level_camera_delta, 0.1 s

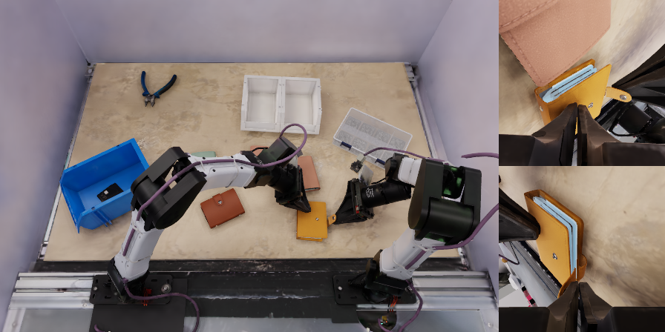R 237 928 344, -77 64 1, 64 77 -2, 0. L 156 925 376, 69 72 -5, 72 -69 -3, 0. Camera 959, 0 88 48, 100 0 0

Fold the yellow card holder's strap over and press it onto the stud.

R486489505499504489500 L498505500501499502500
